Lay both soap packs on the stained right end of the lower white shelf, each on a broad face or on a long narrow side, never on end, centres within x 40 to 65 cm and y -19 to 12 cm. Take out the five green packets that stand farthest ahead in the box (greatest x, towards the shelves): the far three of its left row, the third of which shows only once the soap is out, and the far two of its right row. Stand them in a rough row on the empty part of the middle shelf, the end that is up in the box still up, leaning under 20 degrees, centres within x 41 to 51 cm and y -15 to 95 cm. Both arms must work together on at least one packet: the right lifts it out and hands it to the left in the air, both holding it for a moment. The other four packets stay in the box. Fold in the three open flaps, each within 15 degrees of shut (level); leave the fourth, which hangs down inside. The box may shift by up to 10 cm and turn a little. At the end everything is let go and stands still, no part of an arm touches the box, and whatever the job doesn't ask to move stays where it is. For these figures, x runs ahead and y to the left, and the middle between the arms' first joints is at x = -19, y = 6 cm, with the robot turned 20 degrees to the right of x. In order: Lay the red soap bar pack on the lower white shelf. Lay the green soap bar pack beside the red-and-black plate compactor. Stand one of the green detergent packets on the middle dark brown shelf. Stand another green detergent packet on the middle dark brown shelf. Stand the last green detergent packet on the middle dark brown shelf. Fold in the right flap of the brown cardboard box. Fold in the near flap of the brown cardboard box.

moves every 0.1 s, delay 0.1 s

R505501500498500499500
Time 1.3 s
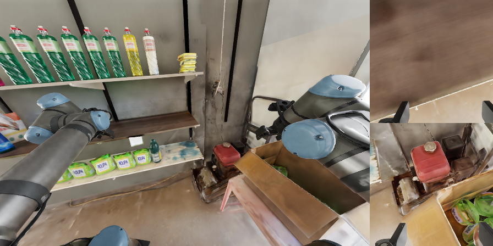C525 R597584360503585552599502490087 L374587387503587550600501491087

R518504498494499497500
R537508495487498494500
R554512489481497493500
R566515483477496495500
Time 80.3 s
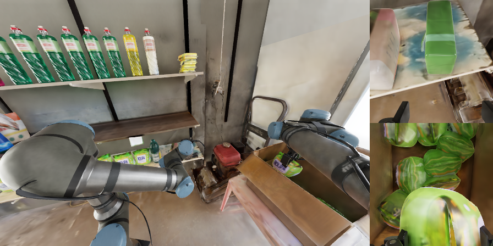C525 R637630356500600499407499462075 L498650403502578562600500498087

R496490506500509500490
R495487508500511500490
R494484509500514500490
R492481510500516500490
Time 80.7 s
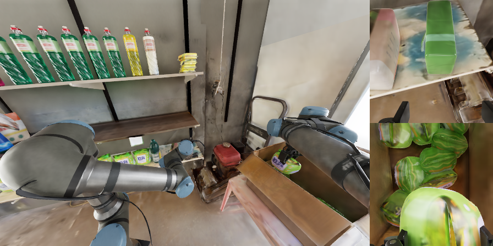C525 R636626359499600500403499474075 L498650403502578562600500498087

R491479511499518500490
R490477511499519500490
R489475512499521500490
R488474511500523500490
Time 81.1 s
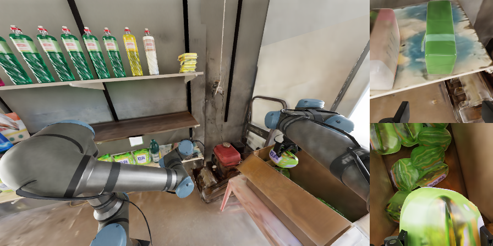C525 R632618363499600499400499498075 L498650403502578562600500498087

R487472512500524500490
R486471511500525500490
R486470511499525500490
R485470510499526500490
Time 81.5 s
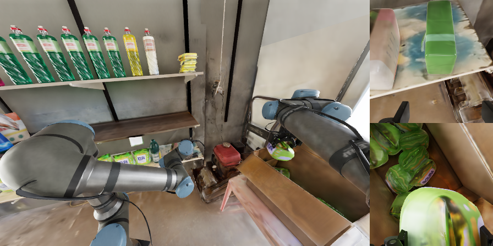C525 R627607367499600499404499529075 L498650403502578562600500498087

R485470509500526500490
R484470508500526500490
R485470506500526500490
R485471505499525499490
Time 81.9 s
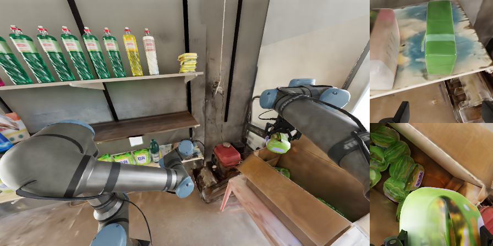C525 R622596370498600499419499558075 L498650403502578562600500498087

R485472504500525499490
R485474504500524499490
R486475503500523500490
R487477502500521500490
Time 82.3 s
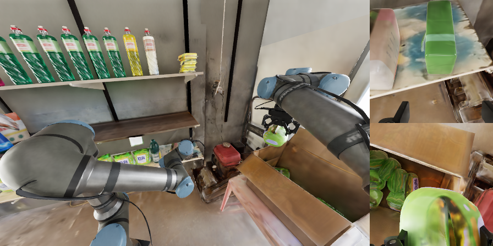C525 R616586371499600500440500580075 L498650403502578562600500498087

R488478501500519500490
R489481500500517499490
R491483500500515499490
R492486500500513499490
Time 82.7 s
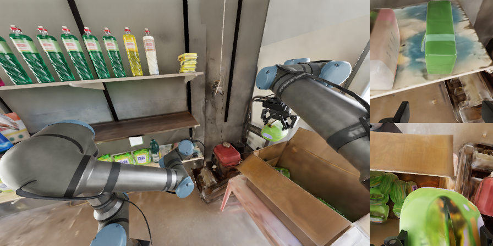C525 R612579371500600500460500592075 L498650403502578562600500498087

R494489500500511500490
R495492500500508500490
R497496500500505500490
R498498500
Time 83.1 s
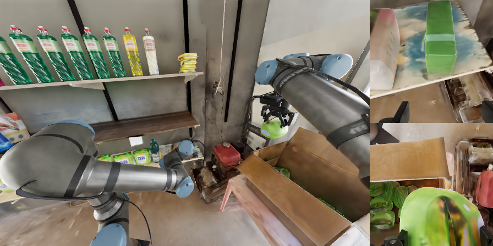C525 R611576371500600500470500596075 L498650403502578562600500498087

hold
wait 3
L506498500500501500500
L523491499501506497500
L549481497501514494500
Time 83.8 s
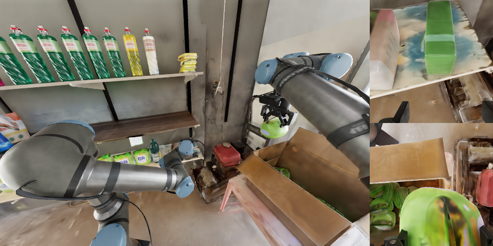C525 R610575371500600500471500596075 L500649403503578562600499496087

L574469492502522491500
L593457487504528489500
L606444480508533487500
L612433472511536486500
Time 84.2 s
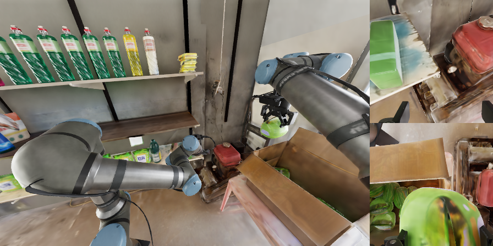C525 R610575371500600500471500596075 L530634399533573560593487464087

L612424463515538485500
L607417455518538484500
L597415450521537484500
L583416447522533484500
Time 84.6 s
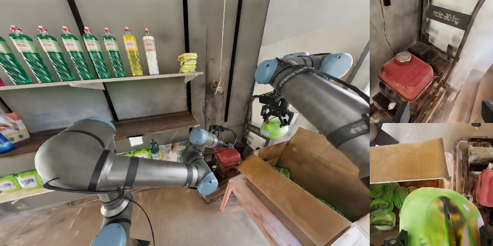C525 R610575371500600500471500596075 L569605385572550548562484423087

L567422447521529485500
L550433452519523486500
L535449462516517489500
L521469476510510493500
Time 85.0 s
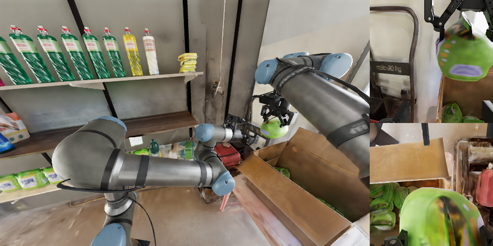C525 R610575371500600500471500596075 L589580367592525531533497406087

L510487489505504498500
L503497496
L501502499
hold
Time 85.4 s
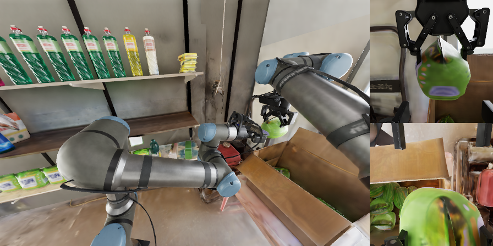C525 R610575371500600500471500596075 L591576365593522529530500405087

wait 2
L513502504
L542507512
L567513521
L563516521
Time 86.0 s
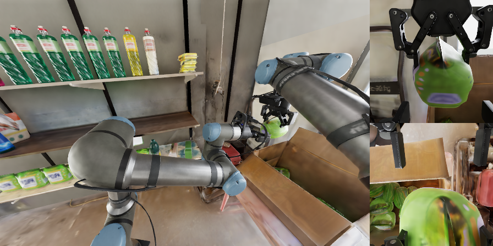C525 R610575371500600500471500596075 L604578368593522529530500405087

L534511512
L509505503
hold
hold
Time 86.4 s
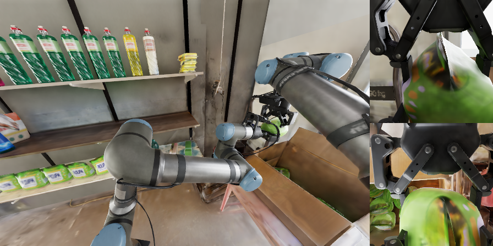C525 R610575371500600500471500596075 L612581371593522529530500405087

hold
L500499501500500499460
L501499501500500499460
L501500501500500500460
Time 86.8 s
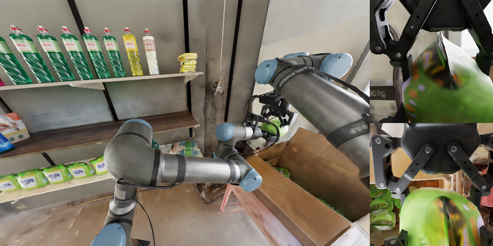C525 R611575371500600500471500596075 L612581371593522529530500405075

L502501500499501500460
L501501500499501500460
L501501499500501500460
hold
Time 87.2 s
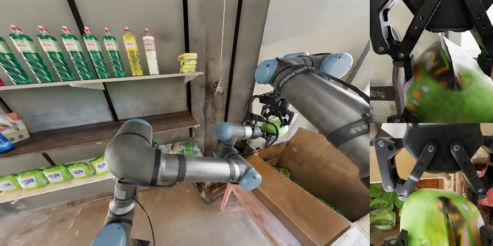C525 R611575371500600500471500596075 L612581371593522529529500404074

hold
hold
hold
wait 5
R500500500500500500514 L500501499
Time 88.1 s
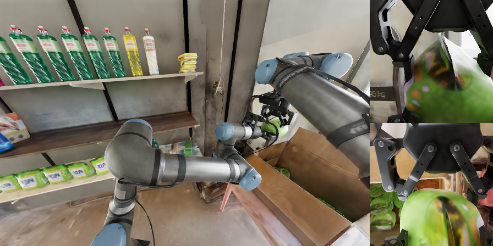C525 R611575371500600500471500596075 L612581371593522529529500404074

R500499500500500500512 L500500500
R500499500500500500512
R500499500500500500510
hold
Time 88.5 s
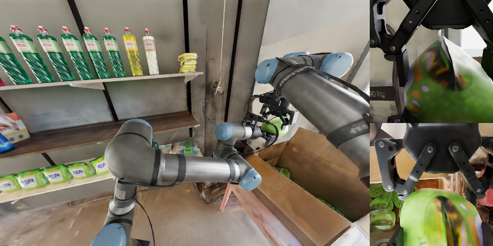C525 R611575371500600500471500596086 L612581371593522528529500404074

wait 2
R501489500
R500465500
R500445499
R500450497
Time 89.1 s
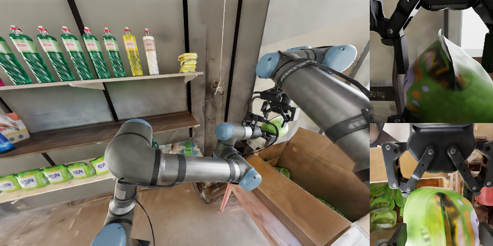C525 R611565371500600500471500596087 L612581371593522528529500404074

R501474497
R501493499
hold
hold
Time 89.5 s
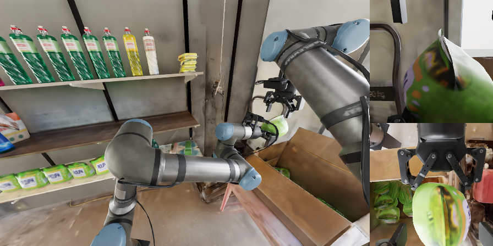C525 R611558371500600500471500596087 L612581371593522528529500404074

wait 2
L492499510500497500490
L470496537499492500490
L434491575499483500490
L393487609499474500490
L419491577500481501490
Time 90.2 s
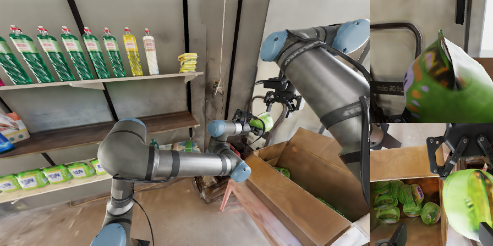C525 R611558371500600500471500596087 L593578393587522544545499411074

L393490584500477501490
L357490592500471500490
L369491583500473500490
L352492570500471500490
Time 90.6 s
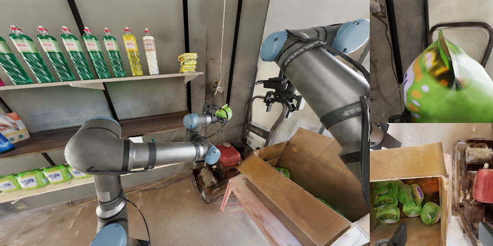C525 R611558371500600500471500596087 L546575427567523571573500431074

L322494560499466500490
L336494554500469500490
L334496529500469499490
L318501510500466500490
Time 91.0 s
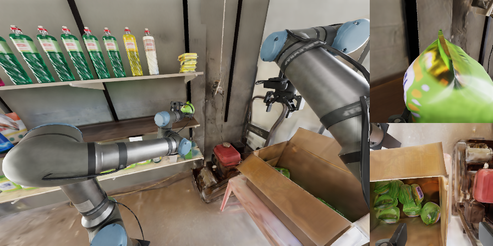C525 R611558371500600500471500596087 L497573442541523588591500458074

L334501507500469500490
L349503486501472500490
L350506470501471500490
L364504471501473500490
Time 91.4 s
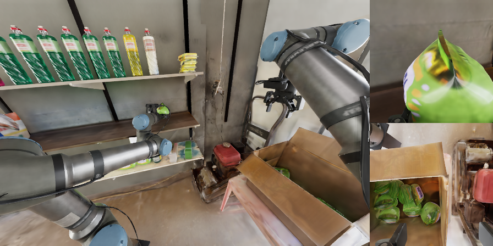C525 R611558371500600500471500596087 L430575441500523597600500500074

L390505463500477500490
L403508458500480500490
L386509448501476500490
L433505465501485500490
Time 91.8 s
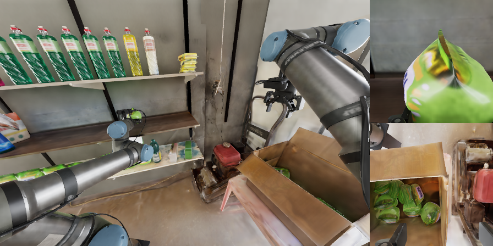C525 R611558371500600500471500596087 L390577426472522593596500529074

L472502484500493500490
L493501496
hold
hold
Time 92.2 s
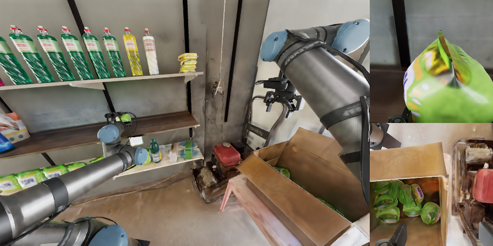C525 R611558371500600500471500596087 L383577422467522592594500534074

hold
L500508500
L500524500
L500531499
L500521499
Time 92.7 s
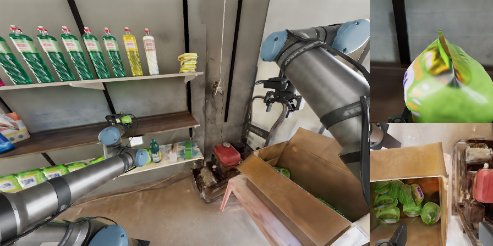C525 R611558371500600500471500596087 L383584422467522592594500534074

L500506500
L501503500
L501503500
L500503500
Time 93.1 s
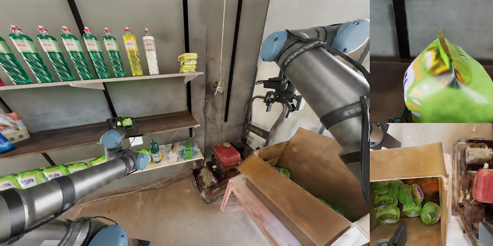C525 R611558371500600500471500596087 L383584422466522592594500535074

L500503500
L501503500
L501503500
L500503500
L500502500
L500502500
L500502500
L500502500
L500502500
L500502500500500500514
L500501500500500500514
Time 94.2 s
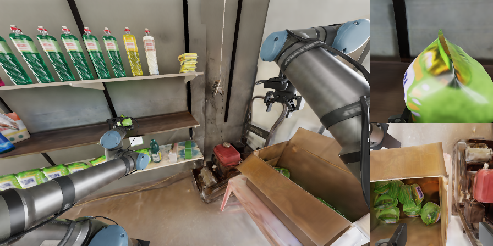C525 R611558371500600500471500596087 L383585422467522592594500534074

L500501500500500500514
L500501500500500500510
hold
hold
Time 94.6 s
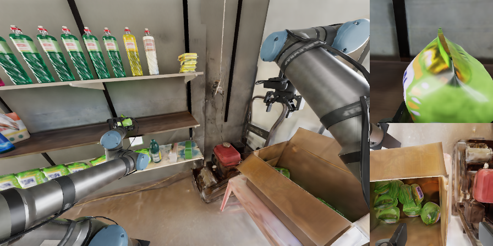C525 R611558371500600500471500596087 L383585422467522592594499534087

hold
hold
L503498495
L509494480
L514491460
